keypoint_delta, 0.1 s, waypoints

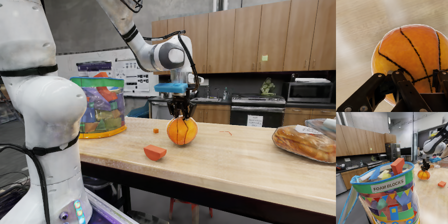R 52 190 677, -1 100 0, -76 -1 64, 38. Camera 283, 0 20 98, 100 2 0

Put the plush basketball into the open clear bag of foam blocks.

R495450504472499524529500475
